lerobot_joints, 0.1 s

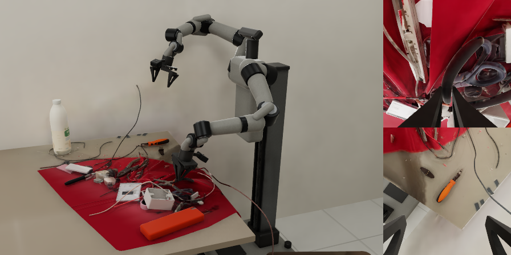R joints -106 53 -82 -104 106 68 11, 401 -151 360, 31 3 -95, 60 -78 17, 89. L joints -19 56 -10 -93 -66 -67 -47, 469 326 76, 23 -12 -97, -24 95 -17, 11. Camera 919 1698 820, -32 -88 -34, -94 34 0
{"right_j1.pos": -105.6, "right_j2.pos": 53.0, "right_j3.pos": -81.6, "right_j4.pos": -103.9, "right_j5.pos": 106.0, "right_j6.pos": 68.2, "right_j7.pos": 10.8, "right_grip.pos": 99, "left_j1.pos": -19.0, "left_j2.pos": 55.6, "left_j3.pos": -9.6, "left_j4.pos": -93.1, "left_j5.pos": -66.5, "left_j6.pos": -67.0, "left_j7.pos": -46.9, "left_grip.pos": 12}

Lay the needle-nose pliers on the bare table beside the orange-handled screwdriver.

{"right_j1.pos": -105.6, "right_j2.pos": 53.0, "right_j3.pos": -81.6, "right_j4.pos": -103.9, "right_j5.pos": 106.0, "right_j6.pos": 68.2, "right_j7.pos": 10.8, "right_grip.pos": 99, "left_j1.pos": -15.2, "left_j2.pos": 63.8, "left_j3.pos": -11.9, "left_j4.pos": -107.1, "left_j5.pos": -53.6, "left_j6.pos": -52.7, "left_j7.pos": -55.8, "left_grip.pos": 0}
